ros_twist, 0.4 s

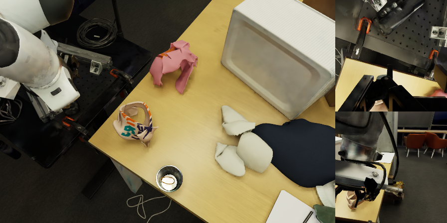R 339 -59 198, -30 30 -90, -38 83 41, 64. Camera 796 -225 751, -30 41 -86, 81 59 0

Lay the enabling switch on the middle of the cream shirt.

twist: {linear: {x: -0.099, y: -0.001, z: -0.067}, angular: {x: -0.43, y: 0.34, z: -0.89}}
gripper: {position: 0.064}
